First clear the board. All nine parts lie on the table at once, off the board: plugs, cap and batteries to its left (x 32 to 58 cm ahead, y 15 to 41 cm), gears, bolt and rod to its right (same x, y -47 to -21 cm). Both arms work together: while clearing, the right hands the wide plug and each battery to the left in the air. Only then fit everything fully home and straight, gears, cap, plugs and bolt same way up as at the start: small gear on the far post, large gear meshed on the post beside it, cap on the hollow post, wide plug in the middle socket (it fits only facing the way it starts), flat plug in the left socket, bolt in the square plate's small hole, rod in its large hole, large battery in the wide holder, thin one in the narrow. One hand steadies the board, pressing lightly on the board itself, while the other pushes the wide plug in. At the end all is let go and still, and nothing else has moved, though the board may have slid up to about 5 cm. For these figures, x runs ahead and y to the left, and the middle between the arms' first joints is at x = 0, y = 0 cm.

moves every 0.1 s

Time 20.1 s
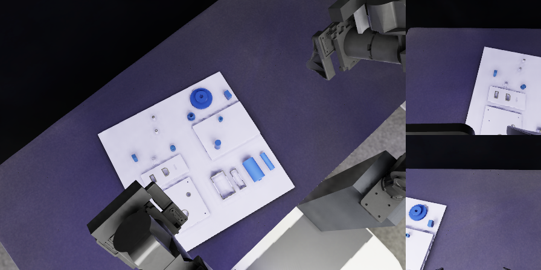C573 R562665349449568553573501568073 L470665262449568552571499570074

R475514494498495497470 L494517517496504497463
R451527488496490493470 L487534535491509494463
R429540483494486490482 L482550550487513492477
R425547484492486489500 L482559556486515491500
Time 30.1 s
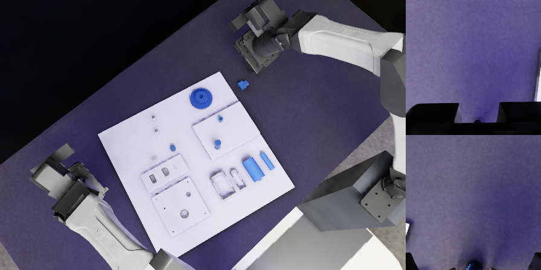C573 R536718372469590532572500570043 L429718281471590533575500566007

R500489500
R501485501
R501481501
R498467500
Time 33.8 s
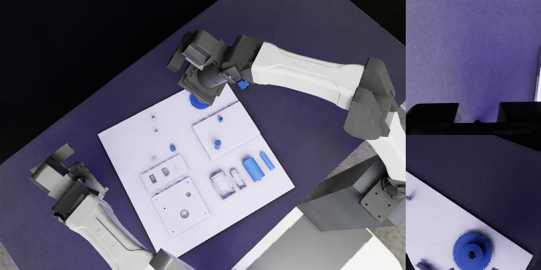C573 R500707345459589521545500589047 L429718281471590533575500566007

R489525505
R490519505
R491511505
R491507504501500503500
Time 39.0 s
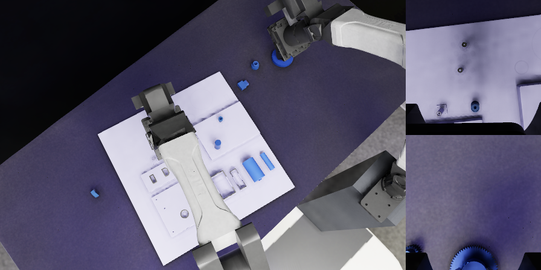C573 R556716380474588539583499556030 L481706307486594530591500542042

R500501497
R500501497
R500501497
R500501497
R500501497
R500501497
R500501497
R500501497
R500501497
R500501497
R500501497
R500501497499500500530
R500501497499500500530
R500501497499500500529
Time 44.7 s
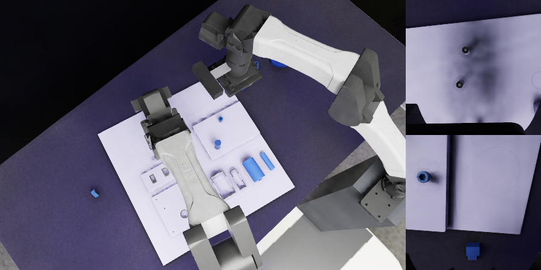C573 R526708357495600496443501582046 L478718310486595529590500543042

L501499501
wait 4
L501499500501500501460
L501499500501500501460
L501499500501500500472
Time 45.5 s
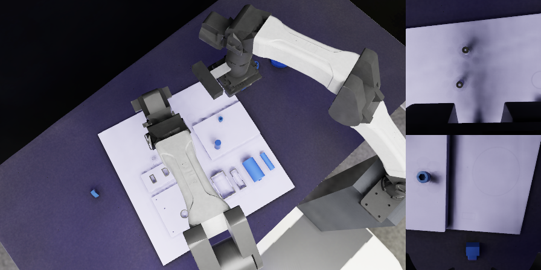C573 R526708357495600496443500582046 L478718310486595529590500543011

L501499501501500500490
L501499501501500500490
L500499500501500500490
hold
hold
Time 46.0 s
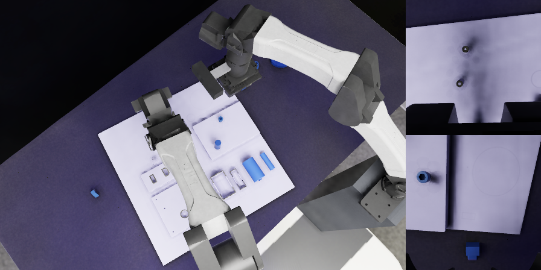C573 R526708357495600496443500582046 L478718310486594530590500543011

hold
hold
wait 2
L499475499501500501490
L498449499503500502490
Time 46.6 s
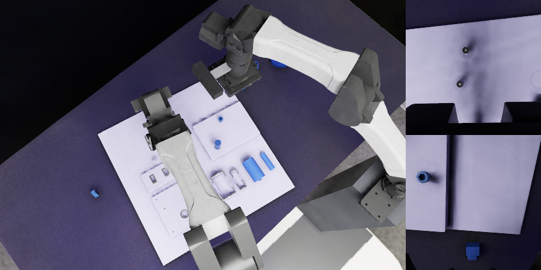C573 R526708357495600496443500582046 L478717310485594530590500543011

L483448484502489501490
L467455469502479501490
L453480449499468499490
L443504434495460497490
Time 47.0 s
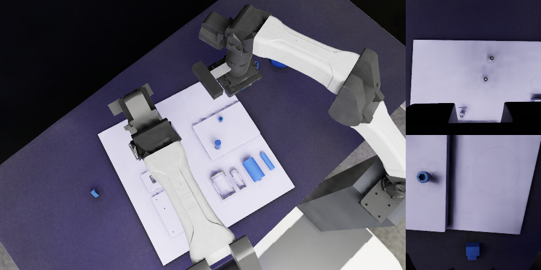C573 R526708357495600496443500582046 L469700303478591534582499558011

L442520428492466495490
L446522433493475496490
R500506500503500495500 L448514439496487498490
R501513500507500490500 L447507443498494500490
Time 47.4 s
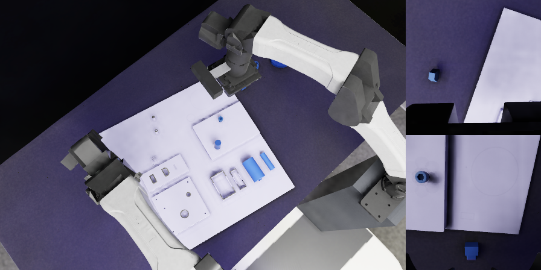C573 R525708358495600498443499582046 L451707280474595520563501578011

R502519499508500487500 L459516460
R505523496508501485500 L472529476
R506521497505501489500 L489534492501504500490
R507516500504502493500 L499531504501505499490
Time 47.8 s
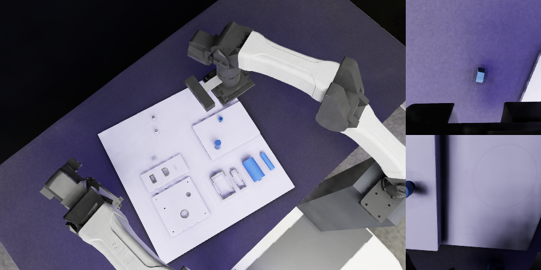C573 R524715356506600504442500581046 L442712269472594518561502579011

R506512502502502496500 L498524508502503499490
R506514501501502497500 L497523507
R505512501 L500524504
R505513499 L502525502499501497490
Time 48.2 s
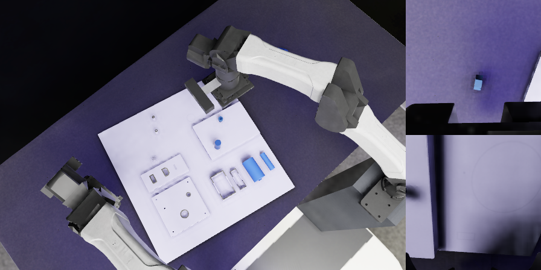C573 R525718357507600506442500582046 L440714271470593522562502579011

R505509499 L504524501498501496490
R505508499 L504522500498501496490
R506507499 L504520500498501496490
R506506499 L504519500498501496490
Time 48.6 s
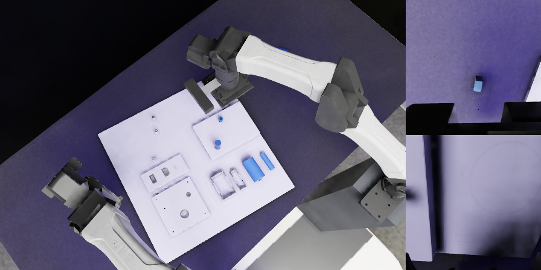C573 R524718357507600506443499582046 L440715271470593522562502579011

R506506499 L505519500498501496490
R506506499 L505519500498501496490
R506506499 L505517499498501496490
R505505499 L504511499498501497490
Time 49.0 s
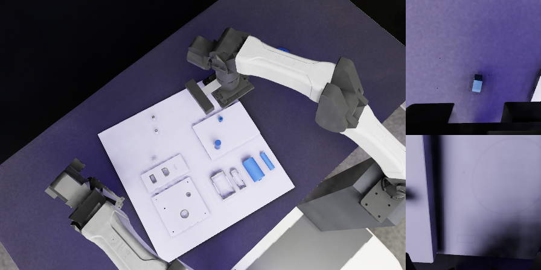C573 R525719356509599506443500582046 L441719271473594520562501579011

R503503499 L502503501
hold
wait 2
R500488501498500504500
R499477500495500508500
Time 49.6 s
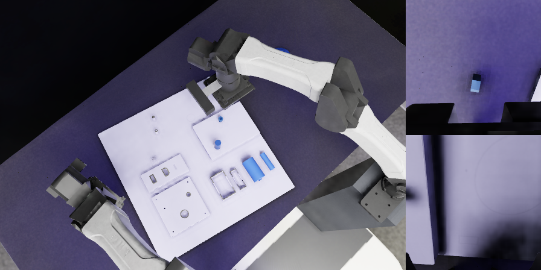C573 R526720356509599505444501583046 L441719271473594520563501578011

R502468505492501513500
R505459509491502516500
R508452515491504519500
R508449516491504521500
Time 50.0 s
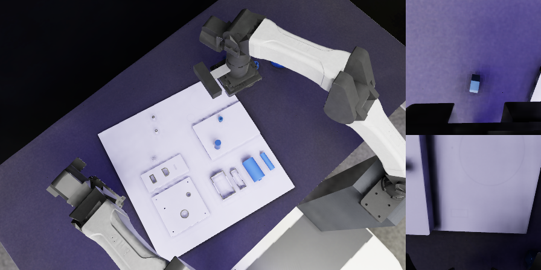C573 R529714362498600497449502586046 L441719271473594520563501578011

R503460507493502516500
R498472498495499511500
R495481491496496507500
R491483487497495505500
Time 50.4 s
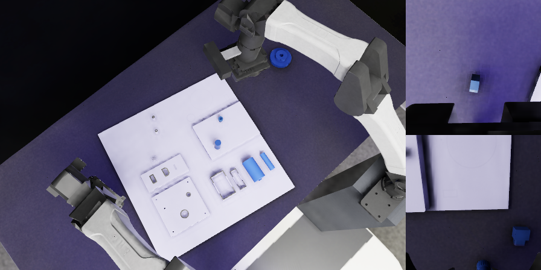C573 R532710365490599493453501588046 L441719271473594520563501578011

R493483489498496505500
R493483491499496504500
R494483494500497504500
R496484497501498503500
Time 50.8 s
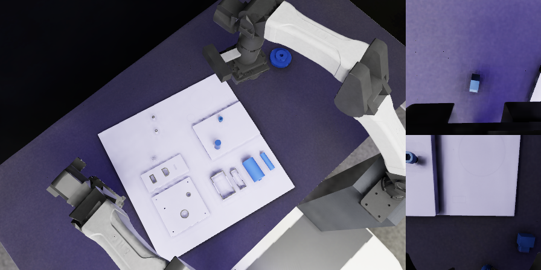C573 R531709363489599490450503587046 L441719271473594520563501578011

R497487501502499503500
R498492503
R499497503
R499502502
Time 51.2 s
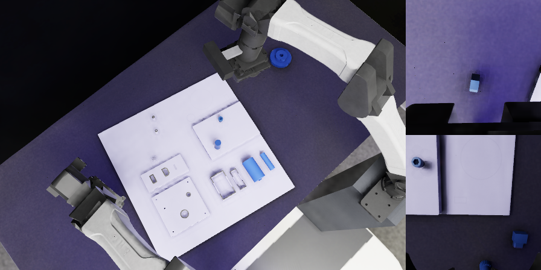C573 R530705362486599491449501586046 L441719271474594520563501578011

R500503502
R500503502
R500503502
R500503502
R500503502
R500503501
R500503501
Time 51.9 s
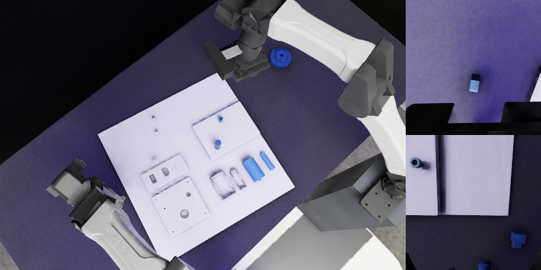C573 R530705363485599491449500586046 L441719271474594520563501578011

R501503500
R501503500
R501503500
R502503500
R502503500
R501503499
R498504502501512503500
R496505504502524507500
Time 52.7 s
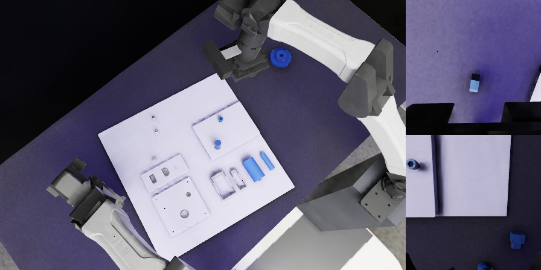C573 R530707363485599492453500588046 L441719271474594520563501578011

R494503506503533511500
R489494509505538515500
R484485515508541519500
R482483519509543520500
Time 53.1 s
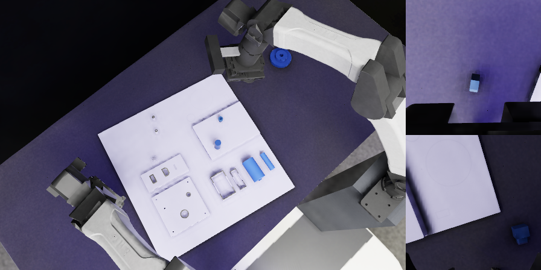C573 R529710362476597500485496599046 L441719271474594520563501578011

R483486519509543520500
R484489518508544519500
R486491517507544519500
R486490517507544519500
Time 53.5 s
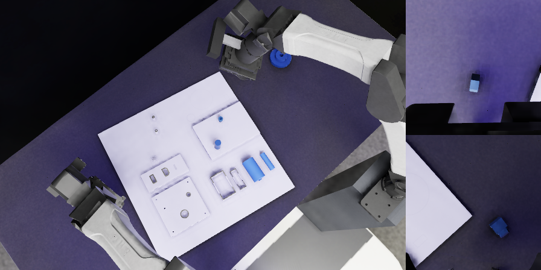C573 R526711365467592518526491596046 L441719271474594520563501578011

R486489517508544519500
R485487516508543519500
R486487516508543519500
R486487514508543519500
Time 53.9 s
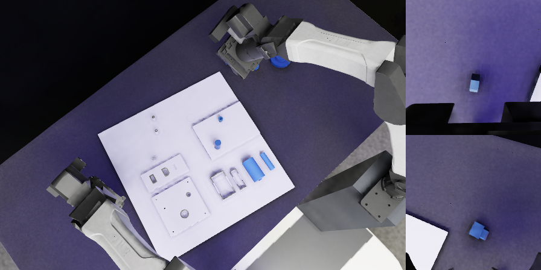C573 R524712369466586538564491577046 L441719271474594520563501578011

R486487511507543519500
R488487511507543519500
R492487509506532515500
R495487507505520511500
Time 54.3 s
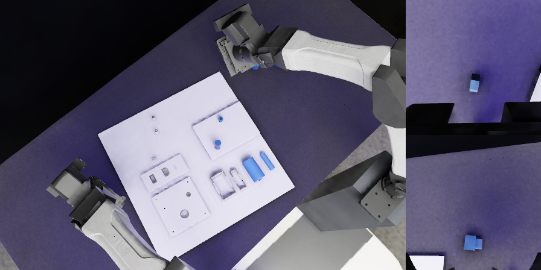C573 R521712371472580553587497550046 L441719271474594520563501578011

R498488504503511507500
R499489502502506505500
R500489501502503504500
R500489500502502503500
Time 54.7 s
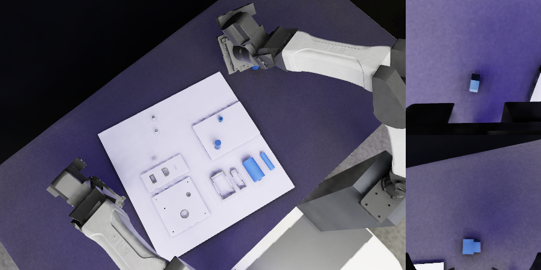C573 R521712372473578556590500544046 L441719271474594520563501578011

R500490500502501502500
R499493501
R499497500
R500502498
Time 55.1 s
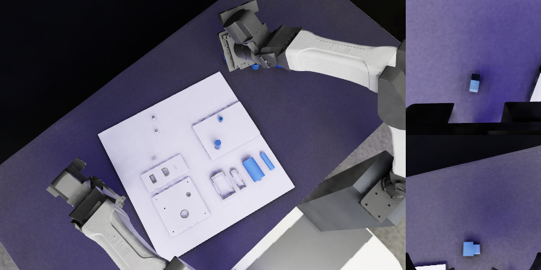C573 R521708372472576558590501543046 L441719271474594520563501578011

R501503498
R501503498
R500502499
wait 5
R497509505
R494518511
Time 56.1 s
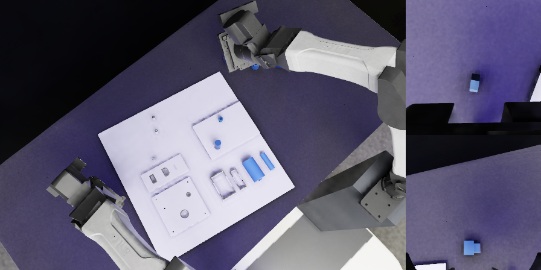C573 R521709372472576558590501543046 L441719271474594520563501578011

R492524514
R490529517
R491526514
R492520514
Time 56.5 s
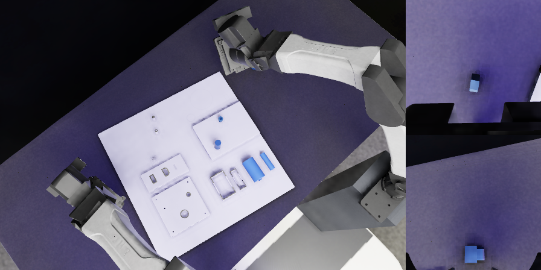C573 R519716373473578557590499543046 L441719271474594520563501578011

R493512513
R493508513
R495506512
R496506511
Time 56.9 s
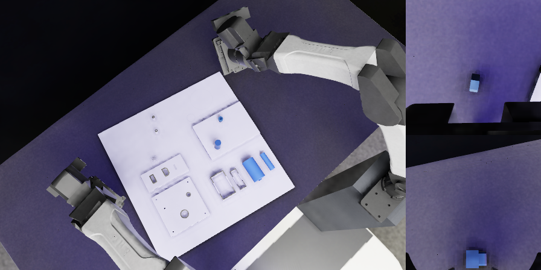C573 R518717374472577558590500543046 L441719271474594520563501578011

R497507510
R497508509
R497508509
R498507507
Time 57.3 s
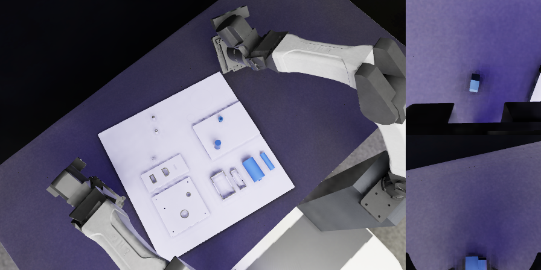C573 R517718376472577558590500543046 L441719271474594520563501578011

R499504503
hold
hold
hold
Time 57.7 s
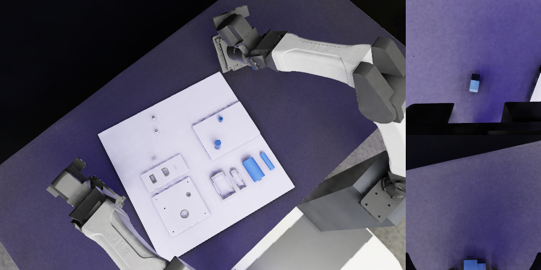C573 R517719377472577558590501543046 L441719271474594520563501578011

hold
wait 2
R500500499500499500460 L500500500500500500529
R500500499500499500460 L500500500500500500529
R500500499500500500469 L500500500500500500526
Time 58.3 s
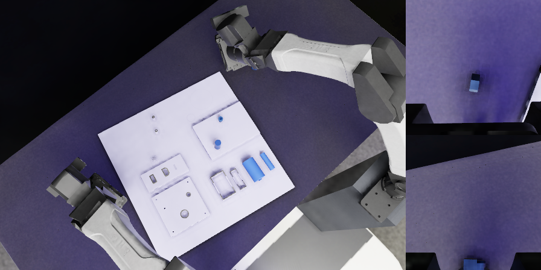C573 R517719377471577558590501544023 L441719271474594520563501578035

R500501500500500500478
R501501500500500500478 L500493500
R500500499500500500478 L500486500
R501483499 L499473500501500501500
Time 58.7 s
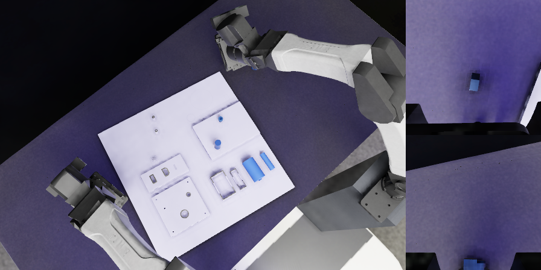C573 R517719377471577558590501544023 L442718271474595520563501578040

R501465499 L498462501502500503500
R503453491499494500490 L507453503505506503500
R504445484499487501490 L516445505508512504500
R509449471498476502490 L532453511513523503500
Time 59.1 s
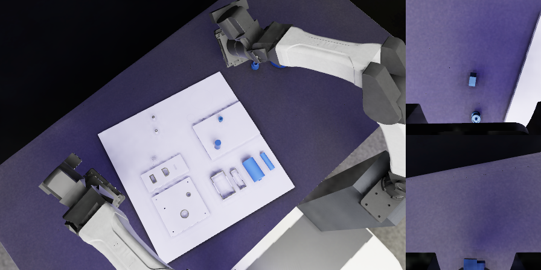C573 R516710375467577555587501550023 L442706272472593525566500575040

R510455463498467503490 L546467516516533501500
R514466456497461502490 L557484520517541499500
R512474456497458502490 L558492525518545499500
R510477455497457503490 L556490527520546501500
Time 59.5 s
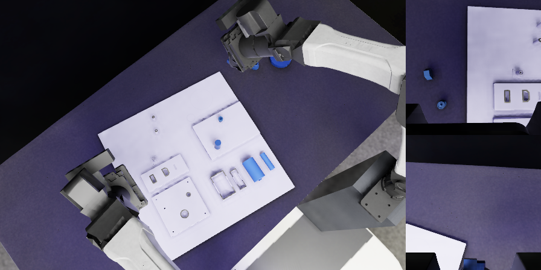C573 R519700364449577538564505577023 L458701275487588546588489547040

R510476453497456503490 L554485528522546502500
R512475450497455503490 L554480529524546503500
R514475449497454503490 L554479529525546503500
R517476447496454503490 L556480527525546502500
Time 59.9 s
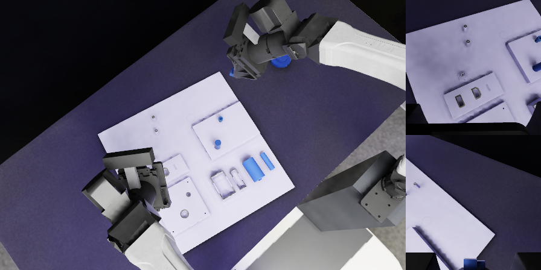C573 R520694353435575510526509596023 L474697282511577563599483504040

R519478446496455502490 L558481525524546501500
R519477445495455502490 L560480522524546501500
R518472446496455503490 L562479518523545501500
R516468450497466504490 L563476516524545501500
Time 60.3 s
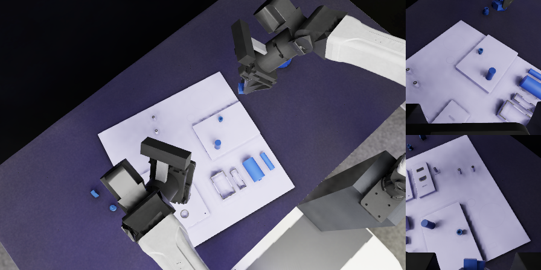C573 R524689340436574480484513598023 L490693290539564566590488459040

R516471452498478503490 L563472515524545501500
R515480463498488501490 L556474515519534500500
R512484473498493501490 L550481515513523498500
R509491484498497500490 L534493508507512497500
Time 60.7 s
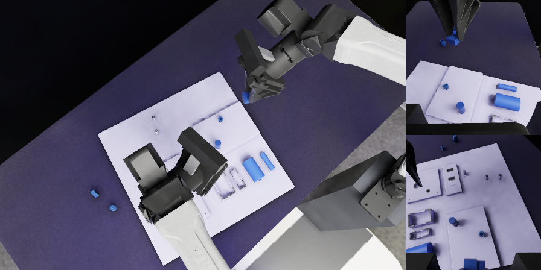C573 R525684332437572471471512595023 L504686295558554561573498432040

R509496489 L520497502503506497500
R509497490 L508498500503503498500
R509497491 L504499499502502499500
R508496492 L504499499
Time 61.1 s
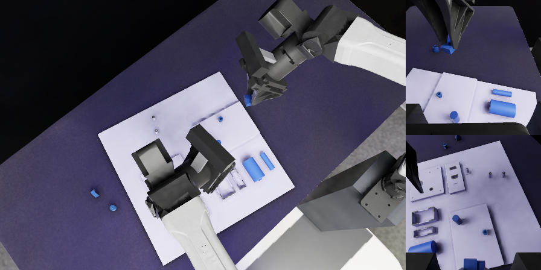C573 R527684331438573470470514594023 L509686296562552559569498428040

R505495495 L504499499
R502496497 L503499499
L502499499
hold
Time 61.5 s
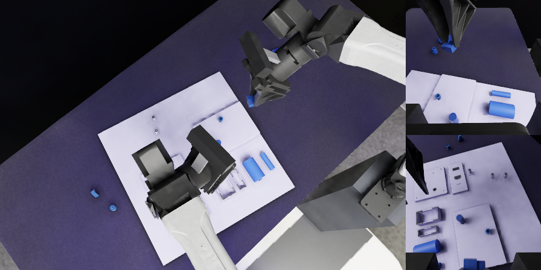C573 R528683330438572469470514594023 L509686296563551558569498427040

hold
hold
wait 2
L502498506512503507500
L504497512523507514500
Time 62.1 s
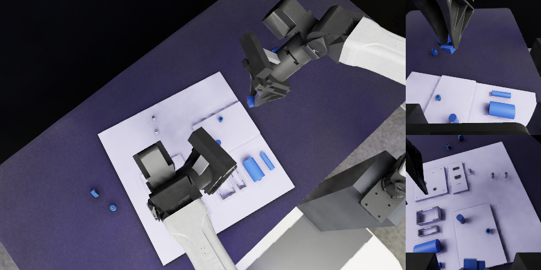C573 R528683329438572469470515594023 L510686295563550560568503427040

L505495518533510520500
L504491527539512525500
L502488533543513527500
L500486535545513528500
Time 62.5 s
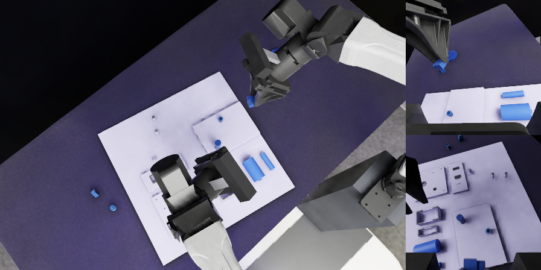C573 R528683329438572469470515594023 L513688298561542567555539426040

L499484535546513528500
L501482535546513528500
L502479534547514528500
L503478533547514529500
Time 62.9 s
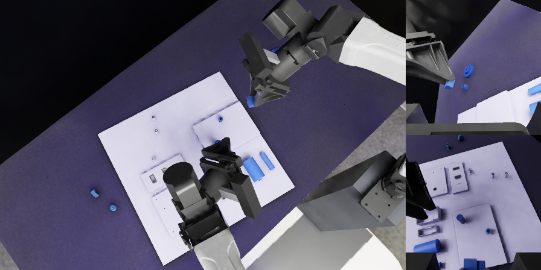C573 R528683329438572469470515594023 L515686305561528574532576444040

L504482531546514528500
L505487529545513528500
L509487532535510522500
L511484536526507516500
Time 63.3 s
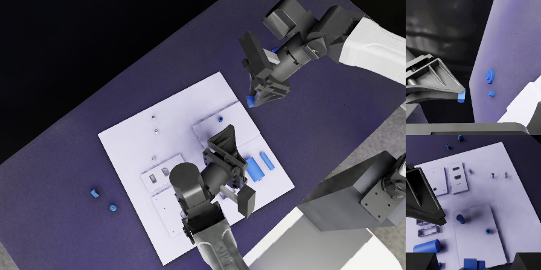C573 R528683329438572469470514594023 L517686313566516574508596472040

L509482528517504510500
L503483521512501506500
L496489512508499504500
L495497509504498502500
